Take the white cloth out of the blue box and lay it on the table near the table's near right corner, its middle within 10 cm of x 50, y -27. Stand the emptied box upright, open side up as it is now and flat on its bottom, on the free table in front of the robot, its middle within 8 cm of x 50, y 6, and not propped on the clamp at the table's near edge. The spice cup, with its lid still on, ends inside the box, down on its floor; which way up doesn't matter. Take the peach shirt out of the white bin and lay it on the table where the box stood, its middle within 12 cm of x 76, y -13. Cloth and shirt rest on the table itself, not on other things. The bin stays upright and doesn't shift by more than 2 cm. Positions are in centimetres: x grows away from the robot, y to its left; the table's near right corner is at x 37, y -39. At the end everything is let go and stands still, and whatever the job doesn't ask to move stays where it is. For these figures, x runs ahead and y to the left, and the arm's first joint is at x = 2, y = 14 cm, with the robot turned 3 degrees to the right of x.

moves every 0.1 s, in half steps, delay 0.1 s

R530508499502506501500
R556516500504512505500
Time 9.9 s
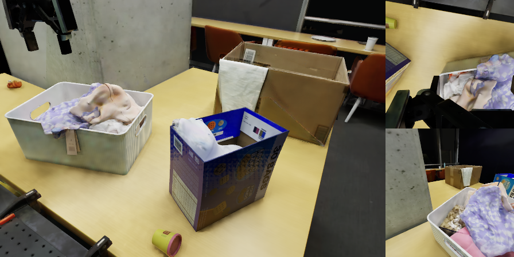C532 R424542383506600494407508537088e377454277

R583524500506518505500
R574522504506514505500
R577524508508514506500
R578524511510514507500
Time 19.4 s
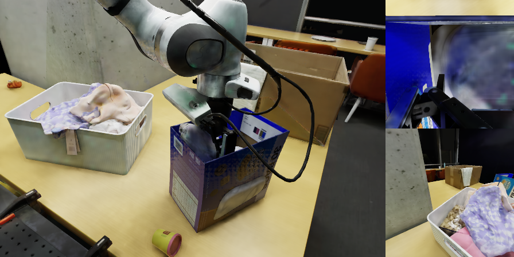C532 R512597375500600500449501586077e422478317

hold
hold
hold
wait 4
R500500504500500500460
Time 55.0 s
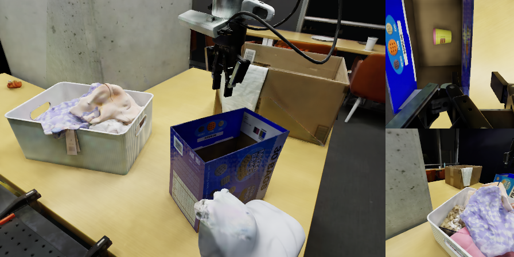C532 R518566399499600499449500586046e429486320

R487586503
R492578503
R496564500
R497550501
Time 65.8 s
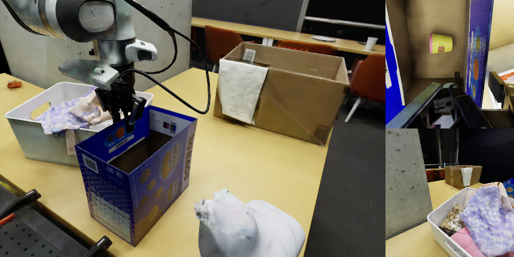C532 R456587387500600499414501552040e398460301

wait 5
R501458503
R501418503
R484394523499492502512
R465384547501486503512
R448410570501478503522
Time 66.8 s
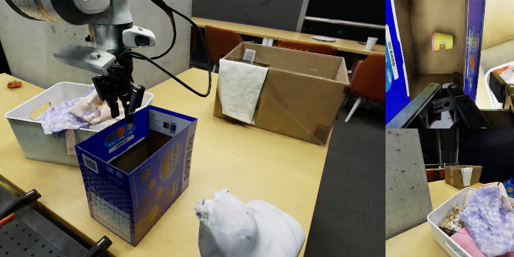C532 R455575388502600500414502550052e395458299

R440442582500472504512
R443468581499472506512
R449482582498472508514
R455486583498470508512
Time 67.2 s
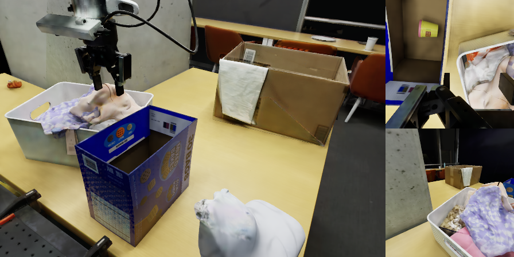C532 R445566398503600501409502540067e392457298

R461488581496472507509
R475494566497478505500
R481496560497480505512
R484498553497480505512
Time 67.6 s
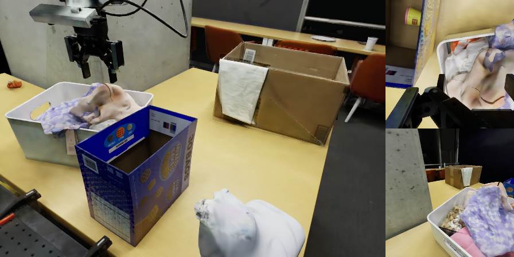C532 R439563407502600501405502532079e392458301

R486498549497482505509
R487498547497482505500
R490500542497484505500
R492500538497486505500
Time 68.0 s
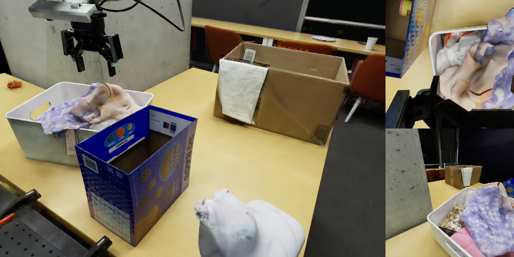C532 R436562411502600501404502526088e393459303

R495502536497486505500
R494502533497488505500
R494502533497488505500
R495502531495488504500
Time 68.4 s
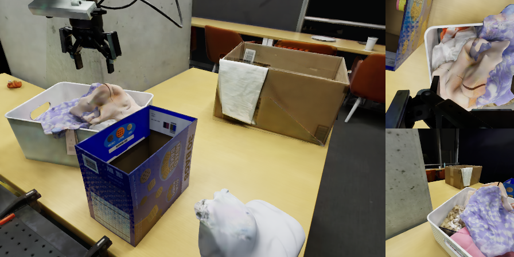C532 R434561413502600501403501524088e393460305

R499504529496490503500
R502504523498490504500
R503506520497492505500
R504506518497492505500
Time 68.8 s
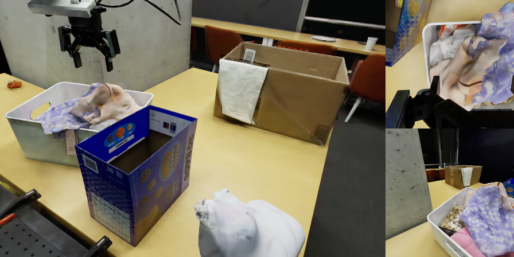C532 R433561415502600501403502522088e393460306

R504506518497492505500
R504506518497492505500
R504506518498494504500
R503504513
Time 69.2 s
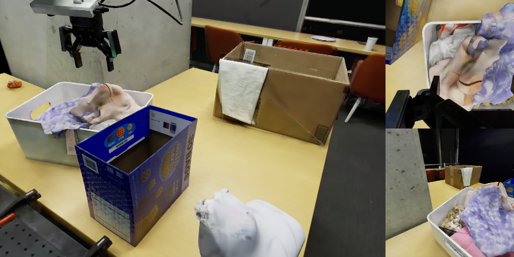C532 R434561416501600500402501520088e394461307

R501502507
hold
hold
R500496496
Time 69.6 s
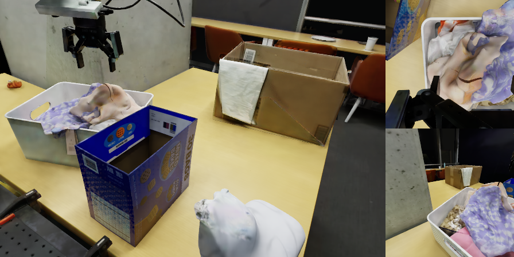C532 R434562418500600499402500519088e396462309

R500498496
R500498496
R500498496
R498498495
R498498495
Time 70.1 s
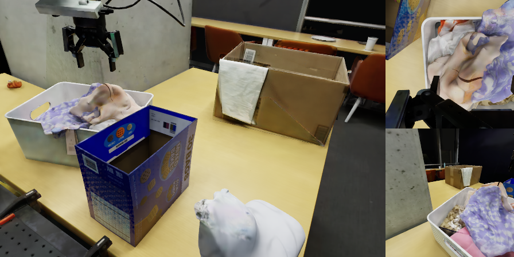C532 R434562418500600500402500519088e396462309

R498498495
R498498495
R498498495
R498498495
R498500495
R498502495
R497502496
hold
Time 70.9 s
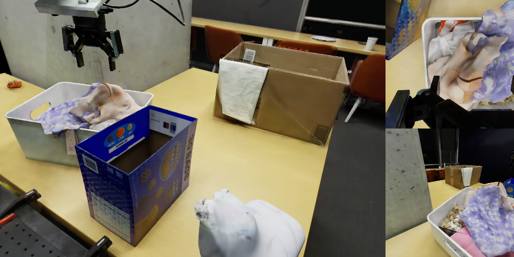C532 R434561417500600499402500519088e395462308

hold
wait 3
R505520525
R509540548
R515560568
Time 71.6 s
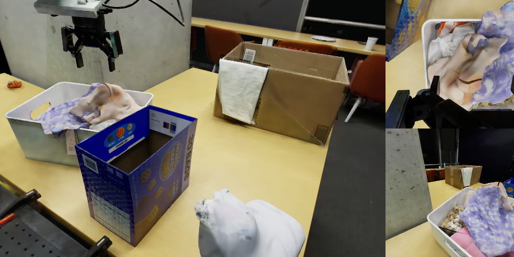C532 R434562417500600499402500519088e396462309

R517558572
R519570573
R518572570
R516572565
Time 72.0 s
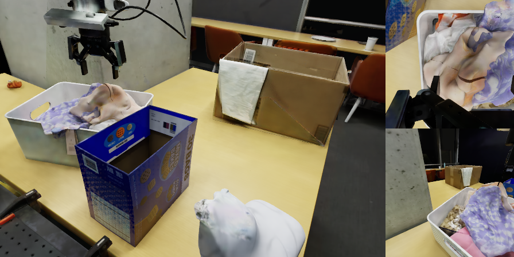C532 R435571422498600499402499518088e399466315

R515566559
R515556555
R515548546
R514540539503502495500
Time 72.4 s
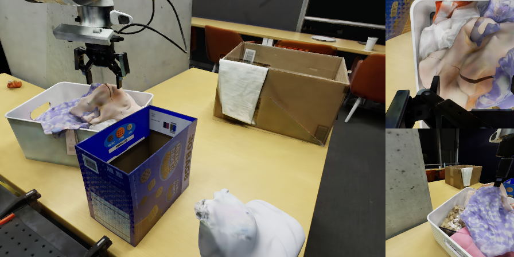C532 R435579426498600499402498517088e402469319

R514534534503502495500
R513532531503504495500
R512530529503504495500
R512528529503504495500
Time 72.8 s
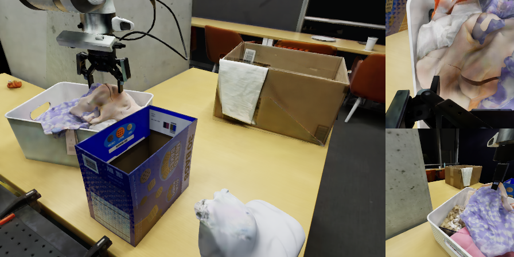C532 R435582427497600499402498518088e403471321

R513522527501502494500
R513518527501502494500
R511514526501502494460
R508512529503504495460
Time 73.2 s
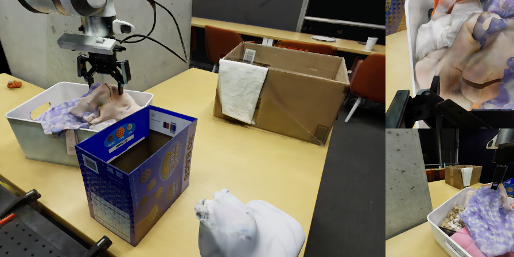C532 R435583427497600499402498517087e404471321

R506512528503504495460
R501512525503502495460
R502514519500502496460
R509520514500502496460
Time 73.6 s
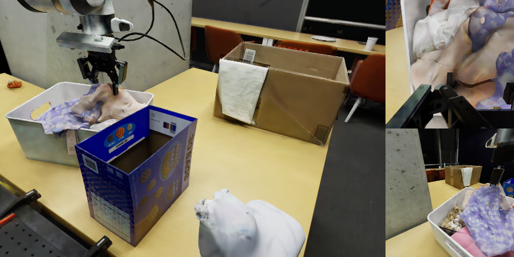C532 R434582429498600500402498518057e403471322

R513520509499502497460
R513520509499502497460
R513520509499502497460
R513520509
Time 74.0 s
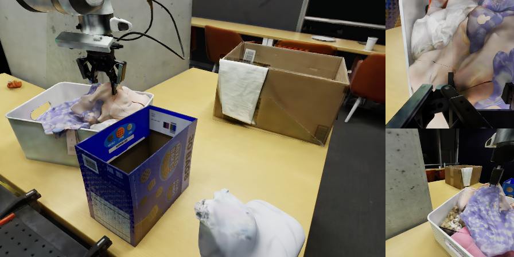C532 R434582429499600500402499518055e403471322

R513518509
R513518509
R512516506
R512516506
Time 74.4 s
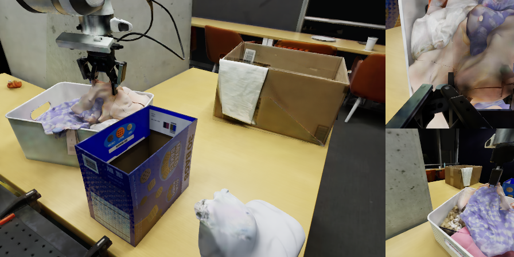C532 R434583430499600500402499518055e403472322

R512484506
R512452506
R512408506
R510364503
R508330497
R502314492
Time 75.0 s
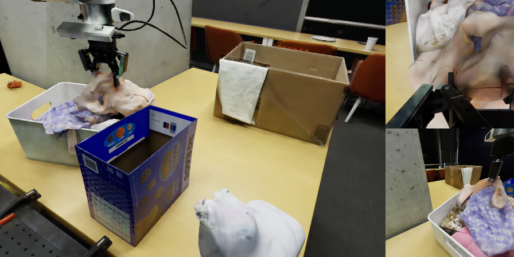C532 R437571432500600500402500519055e402470321

R513320488
R526332489
R548374493503494504490
R567414496505490503490
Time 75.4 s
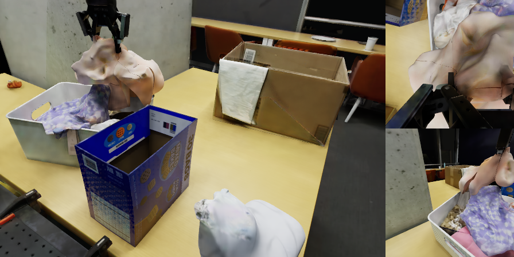C532 R441549431503600500402503520055e400468318

R578444497506488501490
R554466496504490505490
R556478500504488505490
R561486504505488503490
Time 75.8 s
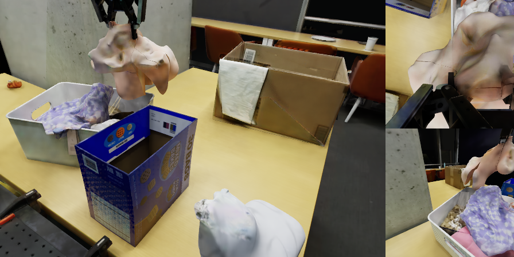C532 R453541430506600504402505519055e403468317

R573490506506488501490
R558490510506490501490
R565492509508488502490
R571492507509488500490
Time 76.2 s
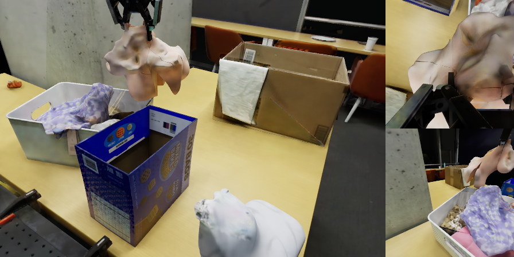C532 R464542429507600505401506516055e406470318

R583492504512486499490
R567490505512488499490
R567492501509492500490
R569494497509494500490
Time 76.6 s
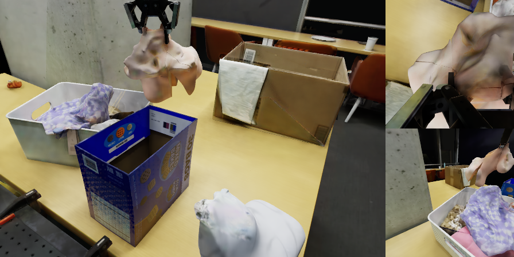C532 R476543428509599507401508513055e410472319

R577496495509496500490
R562494498509496500490
R564496494508498502490
R567496492508500502490
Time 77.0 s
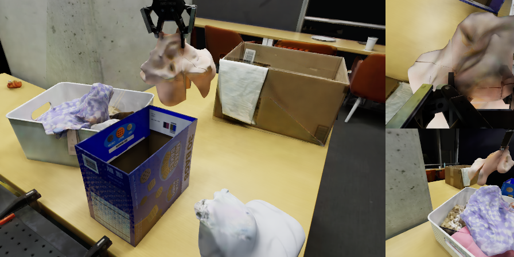C532 R487545424511599508402509515055e414474319

R576498487508502502490
R560496493508502502490
R563498487510502503490
R564500485511502501490
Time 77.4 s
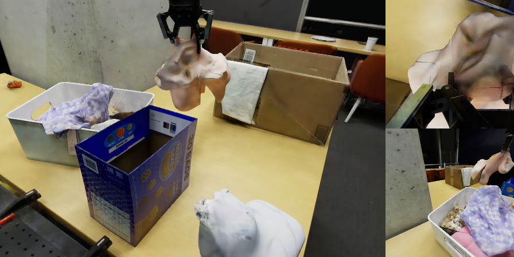C532 R497546421512599508402510519055e417476319

R572500478511502501490
R555496485510500503490
R558498483510502503490
R563500483510502503490
